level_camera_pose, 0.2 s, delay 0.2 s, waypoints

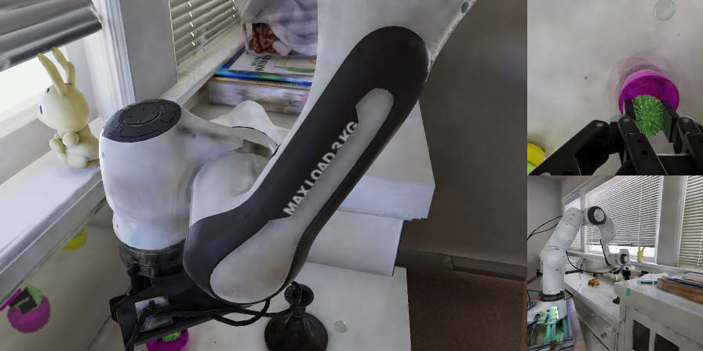R -132 492 397, -7 99 15, -91 0 -43, 29. Camera 546, 0 52 85, 100 0 0
R467623349493599515409500457029

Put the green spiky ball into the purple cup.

R466623347493599515410500457000
